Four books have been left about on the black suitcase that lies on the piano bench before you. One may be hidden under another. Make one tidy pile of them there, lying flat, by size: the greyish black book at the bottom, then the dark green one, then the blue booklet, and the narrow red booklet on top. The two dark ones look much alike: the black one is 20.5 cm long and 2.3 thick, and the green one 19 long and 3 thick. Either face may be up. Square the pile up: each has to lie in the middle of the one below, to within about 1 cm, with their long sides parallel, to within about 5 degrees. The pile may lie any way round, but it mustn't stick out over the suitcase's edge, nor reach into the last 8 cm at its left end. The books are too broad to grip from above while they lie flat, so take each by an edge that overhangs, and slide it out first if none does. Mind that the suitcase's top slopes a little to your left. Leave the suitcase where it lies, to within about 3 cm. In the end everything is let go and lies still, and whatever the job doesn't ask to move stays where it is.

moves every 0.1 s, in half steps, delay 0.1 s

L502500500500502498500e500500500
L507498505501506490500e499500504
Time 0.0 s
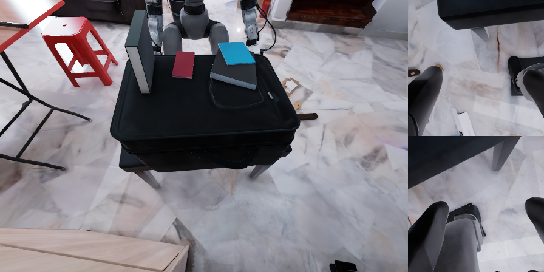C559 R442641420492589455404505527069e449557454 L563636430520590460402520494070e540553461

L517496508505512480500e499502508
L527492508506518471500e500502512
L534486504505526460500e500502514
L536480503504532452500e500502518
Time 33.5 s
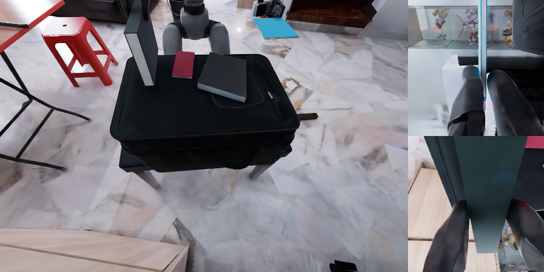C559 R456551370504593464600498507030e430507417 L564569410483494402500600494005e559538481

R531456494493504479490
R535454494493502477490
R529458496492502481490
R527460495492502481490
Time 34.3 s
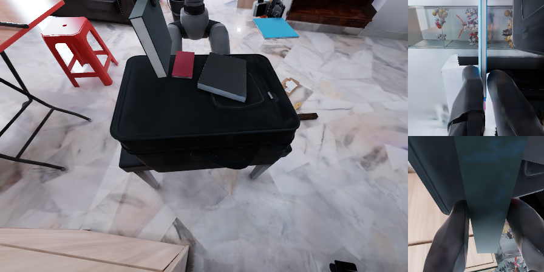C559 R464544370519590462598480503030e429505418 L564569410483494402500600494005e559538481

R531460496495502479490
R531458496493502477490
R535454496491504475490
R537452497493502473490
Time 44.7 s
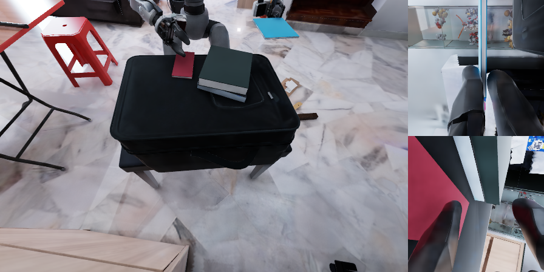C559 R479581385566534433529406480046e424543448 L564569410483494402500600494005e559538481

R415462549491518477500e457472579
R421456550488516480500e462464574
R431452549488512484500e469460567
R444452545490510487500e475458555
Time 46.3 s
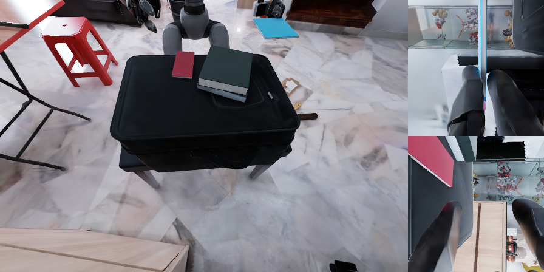C559 R457569401560517422511401487046e414532469 L564569410483494402500600494005e559538481

hold
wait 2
L493504491502502502497e499504494
L474516468507508505497e497512477
L446528438513516508497e494522457
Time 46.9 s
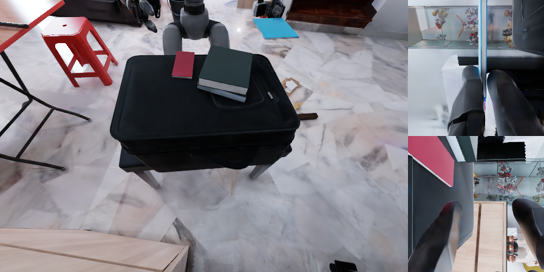C559 R457569401560517422511401487046e414532469 L563569408482495402499600495005e558539479

L414538416519526511497e490528436
L389538405523534509497e486528422
L377532407526540503497e485520415
L377524421525542497497e484512419
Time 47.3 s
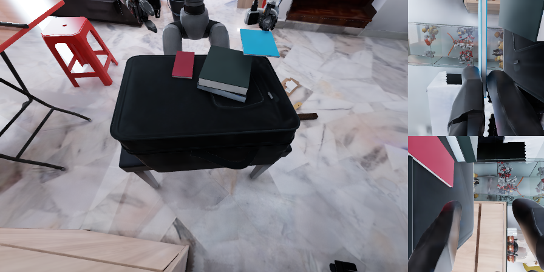C559 R457569401560517422511401487046e414532469 L544574388462505408494600507005e556543466

L393516442519538492497e484506433
L424512466513526494497e488502456
L461506487508514497497e495500479
L482502496504506499497
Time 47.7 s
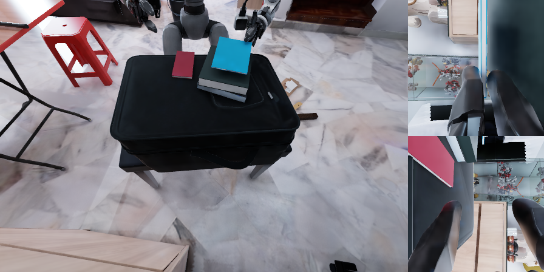C559 R457569401560517422511401487046e414532469 L533576383450513414499599516005e554544458

L491494495
L493490493
L493490493
L491488493
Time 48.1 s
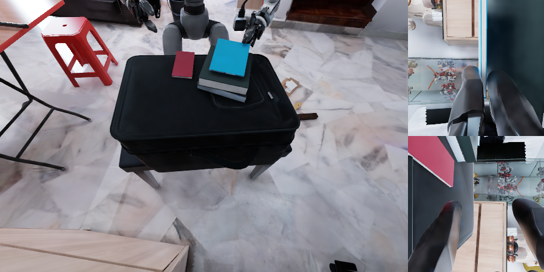C559 R457569401560517422511401487046e414532469 L533576383450515415500599517005e554544458

L493492495
L494494497
L498498498
hold
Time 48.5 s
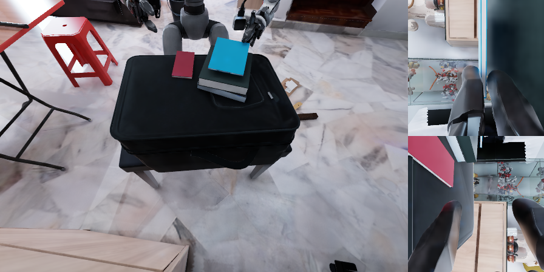C559 R457569401560517422511401487046e414532469 L532575382449514415499599516005e554544457

hold
hold
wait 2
L498510500
L498520498502502500497
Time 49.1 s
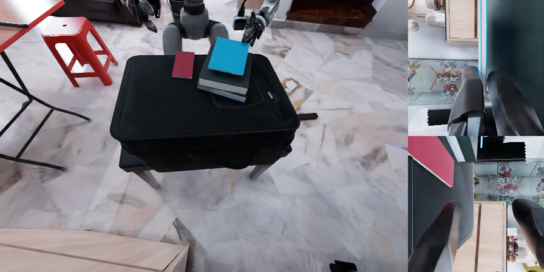C559 R457569401560517422511401487046e414532469 L532575382449513415498599516005e554544457

L500524498
L502526502
L501518504502500498516
L499510504502500498516
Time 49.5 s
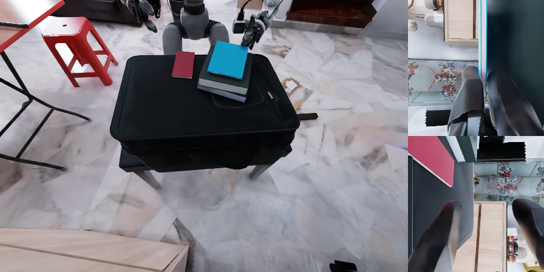C559 R457569401560517422511401487046e414532469 L532579382449513415498599517008e553544454

L500504502500500498511
hold
L500504502
L500504502
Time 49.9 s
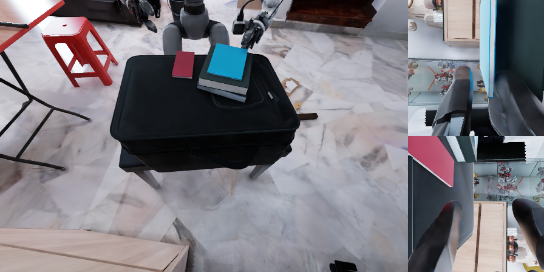C559 R457569401560517422511401487046e414532469 L532579382449513415499599516019e553544454

L500504502
L500506502512502498500
L500506500525502493500
L500504500533502494500
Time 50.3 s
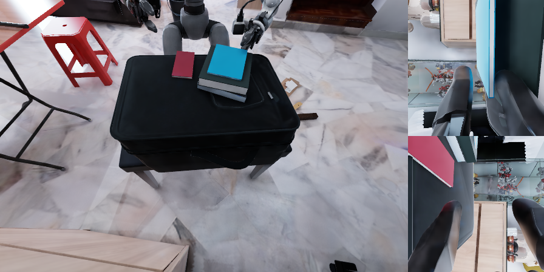C559 R457569401560517422511401487046e414532469 L531580382448520417501597522019e553544455

L500504500535502492500
L500504498535500492500
L502504500535500492500
L502504500535500492500
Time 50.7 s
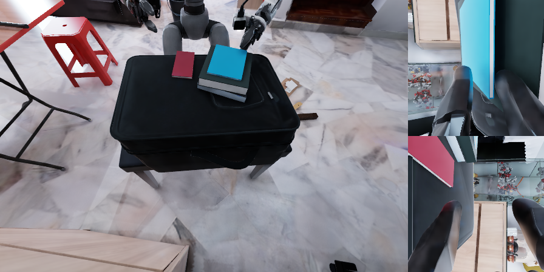C559 R457569401560517422511401487046e414532469 L531580382449540424506590542019e555542456

L504504501537500493500
L508504513525500495500
L513502528512500498500
L513500536
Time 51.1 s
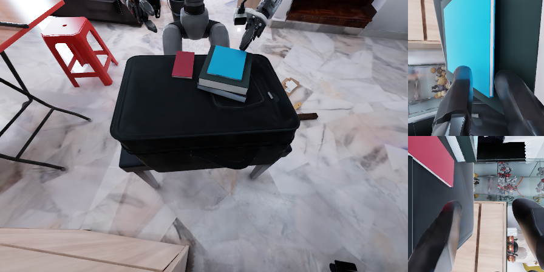C559 R457569401560517422511401487046e414532469 L532581384450552431509583556019e557541457

L513502538
L507496551492500503510
L502494565483500506510
L498488546481502504506
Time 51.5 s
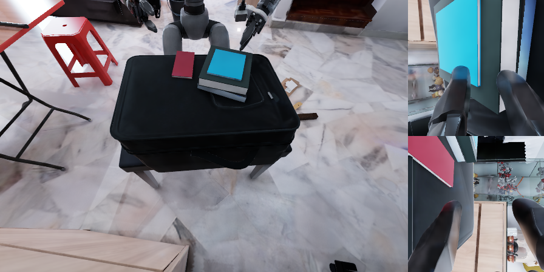C559 R457569401560517422511401487046e414532469 L533583396449549430508584554027e558541466

L496476532477502503500
L500480532482502502500
L501488538484502502500
L500486528486502502500
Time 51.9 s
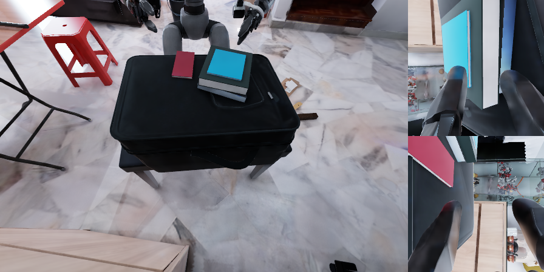C559 R457569401560517422511401487046e414532469 L532581402447542426506589546028e559540474

L500476532486502502500
L499466540484502502500
L501470526488502502500
L501480506492500501500
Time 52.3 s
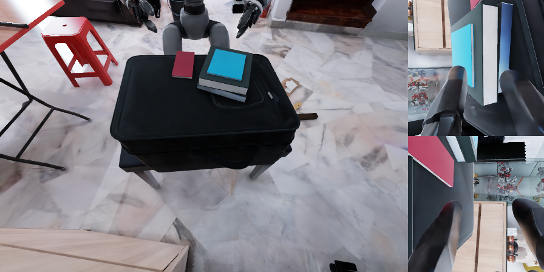C559 R457569401560517422511401487046e414532469 L531577408445535424505592539028e559538479

L504492499
L504496499
L504500501
L504500501
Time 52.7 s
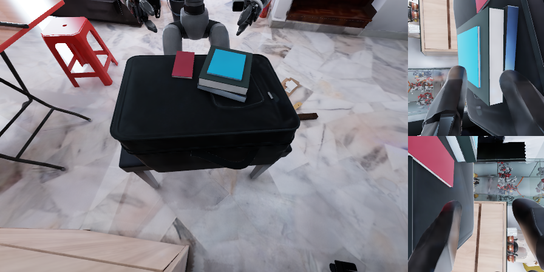C559 R457569401560517422511401487046e414532469 L531576408445534424505593537028e559537480

L504500501
hold
hold
hold
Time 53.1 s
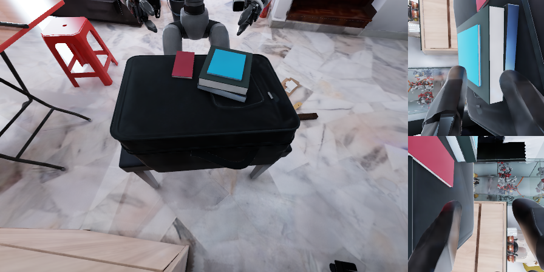C559 R457569401560517422511401487046e414532469 L531576407446534423505593537028e559538480

hold
L498502500e498502500
L494510497500496502500e496506497
L485522494499492508500e491516493
L473538492500490512500e483524488
L459550493500490514500e478532483
L446558495500490512500e473534478
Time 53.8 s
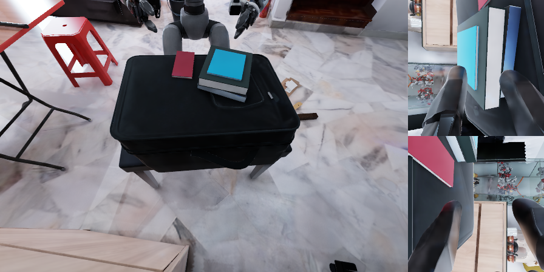C559 R457569401560517422511401487046e414532469 L528580406448529420497593536028e556541478

L432562499499492510500e469536474
L417560505497498508500e463536471
L404556512495504505500e460536469
L393546518490510501500e458532466
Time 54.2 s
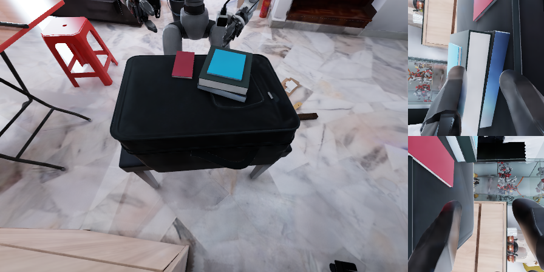C559 R457569401560517422511401487046e414532469 L514589405450522417489594532028e550547473

L386534525484516498500e458528464
L383522533480522495500e458524466
L386510540477526493500e458520468
L392500540473528492500e461516471
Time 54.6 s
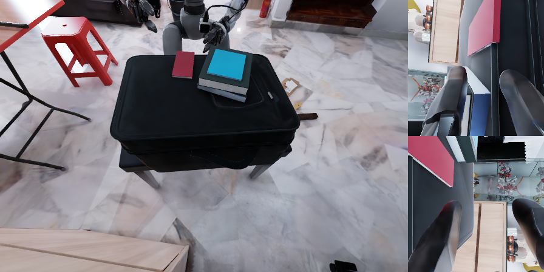C559 R457569401560517422511401487046e414532469 L495592407443513419491597522028e543552467

L404492542471528494500e463512471
L420490540472526494500e471508476
L435488536478524495500e476506483
L454492528486518496500e485504490
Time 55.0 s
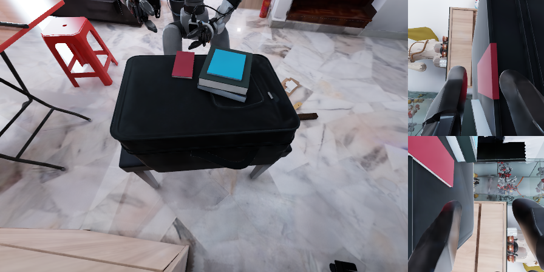C559 R457569401560517422511401487046e414532469 L483591412433502426496600506028e538554463

L471496518492512499500e493502495
L482498512496508499500
L487498508498506500500
L485496508498506500500
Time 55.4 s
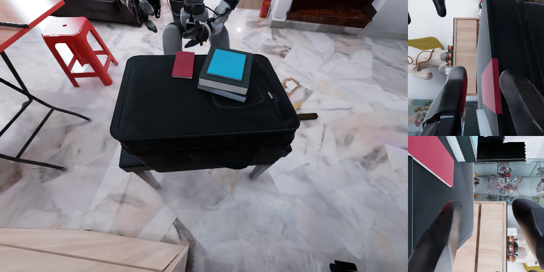C559 R457569401560517422511401487046e414532469 L481591413431501428497600504028e537554463

L485496508498506500500
L485496510498506500500
L489498507
L494498503
